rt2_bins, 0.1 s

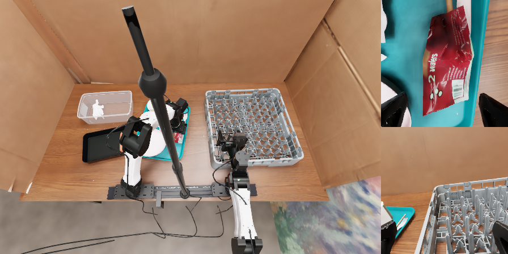R 248 -241 208, 100 7 -3, 7 -99 -15, 92. L 322 35 77, -1 -4 -100, -21 -98 4, 73. Camera -158 -20 1018, 48 -3 -88, -3 -100 1

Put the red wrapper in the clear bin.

0 128 128 128 128 128 128 2 127 128 118 128 128 128 57
